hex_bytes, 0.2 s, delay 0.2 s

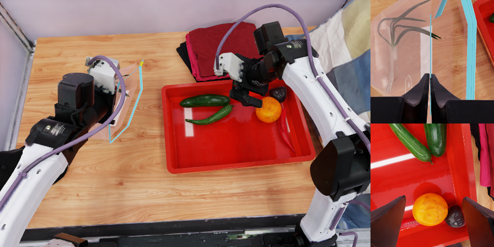R 180 719 422, -39 90 20, 16 -15 98, 76. L -197 663 349, 18 63 76, 96 7 -28, 1. Camera 866, 0 92 40, 100 0 0

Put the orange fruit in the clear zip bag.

6978067C188F7877320147A789388D8587FF854FFF
